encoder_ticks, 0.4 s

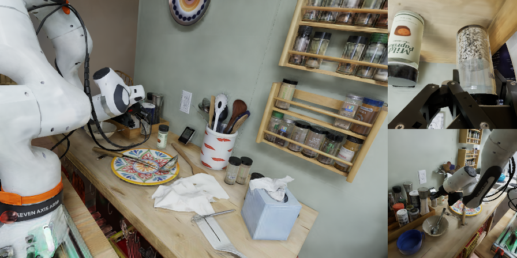R joints -79 -34 117 -147 0 204 39, 509 323 107, 71 15 -69, -22 97 -2, 46. Camera -80 -530 508, 69 62 -37, 71 -68 17
1144,1662,3382,379,2051,4373,2493,46

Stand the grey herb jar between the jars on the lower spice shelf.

1577,1802,2921,312,2071,4213,2355,6
